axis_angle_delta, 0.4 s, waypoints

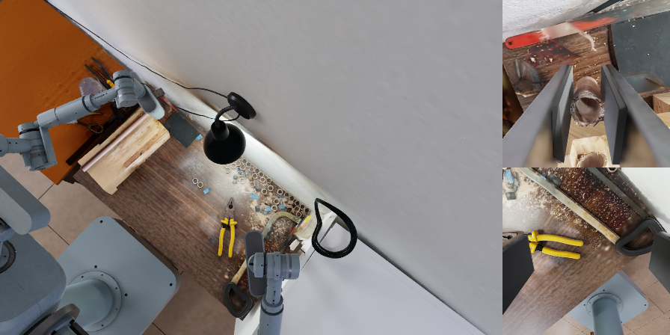R 385 -409 249, -1 1 -100, -69 -72 0, 88. L 578 202 65, 13 -4 -99, -27 -96 0, 19. Camera 395 -368 1382, 17 12 -98, 64 -77 2

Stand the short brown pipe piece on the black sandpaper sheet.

right position: 0.0 0.0 0.0; rotation: 0.29 0.73 -0.62 0.1
left position: 0.1 -4.1 0.3; rotation: -0.89 -0.18 0.42 0.5; gripper: 1.2
